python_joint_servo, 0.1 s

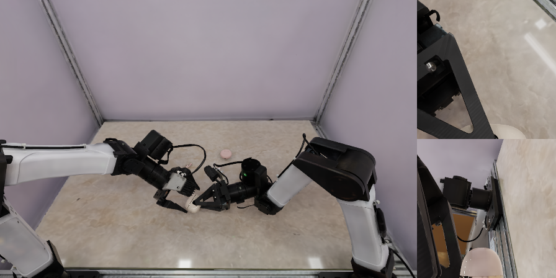R joints 47 122 47 66 -56 68, 197 25 101, -25 96 -9, 26 -3 -97, 23. L joints -45 94 61 -26 39 69, 195 54 129, -17 -73 -67, -85 45 -27, 70. Camera -153 -16 674, 75 2 -67, 1 -100 -2
right.servo_j([0.826, 2.125, 0.818, 1.149, -0.983, 1.194])
right.gripper.move(0.023)
left.servo_j([-0.784, 1.645, 1.071, -0.461, 0.683, 1.201])
left.gripper.move(0.070)

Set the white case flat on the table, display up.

right.servo_j([0.824, 2.124, 0.820, 1.154, -0.999, 1.190])
right.gripper.move(0.000)
left.servo_j([-0.799, 1.698, 1.046, -0.403, 0.670, 1.179])
